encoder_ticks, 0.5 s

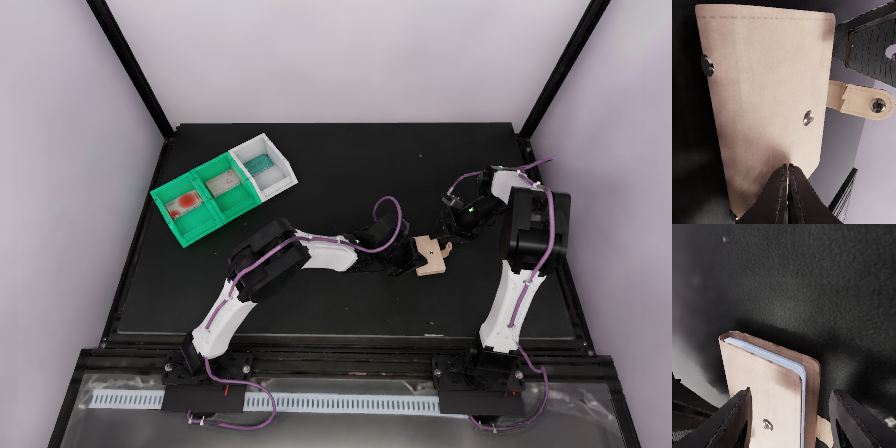R joints -8 120 79 -62 -36 -20, 341 -254 32, -10 60 -79, 11 -79 -61, 40. L joints -56 131 80 13 20 -74, 270 -205 29, 12 -81 -58, 9 -57 82, 0. Camera -171 -12 956, 51 3 -86, 2 -100 -2
1961,3415,2952,1341,1639,1818,40,1413,3536,2954,2192,2280,1202,0

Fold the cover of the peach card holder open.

1963,3415,2957,1337,1637,1823,40,1412,3538,2954,2185,2278,1201,0
